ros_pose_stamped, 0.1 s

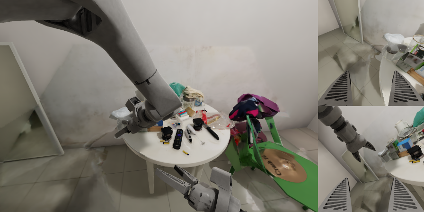R 347 -10 183, 67 73 -13, 53 -59 -61, 119. L 548 185 216, 47 53 -70, 75 -67 0, 119. Base. Camera 42 23 642, 87 0 -50, 0 -100 -1
right_pose: {position: {x: 0.3473, y: -0.0096, z: 0.1830}, orientation: {x: -0.748, y: -0.067, z: -0.486, w: 0.448}}
right_gripper: {position: 0.1190}
left_pose: {position: {x: 0.5476, y: 0.1845, z: 0.2155}, orientation: {x: -0.842, y: -0.377, z: -0.351, w: 0.158}}
left_gripper: {position: 0.1189}
base: {forward: 0.0000, left: 0.0000, turn_left: 0.000}

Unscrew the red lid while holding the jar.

right_pose: {position: {x: 0.3472, y: -0.0095, z: 0.1828}, orientation: {x: -0.748, y: -0.067, z: -0.485, w: 0.448}}
right_gripper: {position: 0.1189}
left_pose: {position: {x: 0.5478, y: 0.1845, z: 0.2158}, orientation: {x: -0.842, y: -0.377, z: -0.352, w: 0.158}}
base: {forward: 0.0096, left: -0.0015, turn_left: -0.011}
